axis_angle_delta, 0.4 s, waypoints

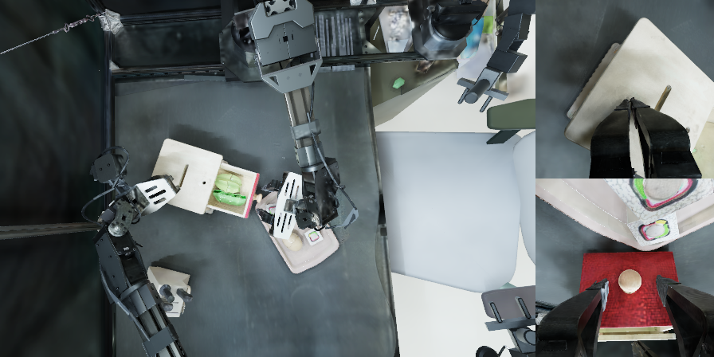R 8 -39 63, 51 -19 -84, 33 95 -2, 44. L 236 -99 124, -14 -56 -82, -90 -28 34, 0. Camera -1 -1 810, -1 -12 -99, -100 7 0

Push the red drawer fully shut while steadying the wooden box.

right position: 1.9 -0.7 0.0; rotation: -0.69 0.05 0.72 0.3
left position: -0.3 0.1 -0.3; rotation: 0.97 0.13 -0.22 0.8
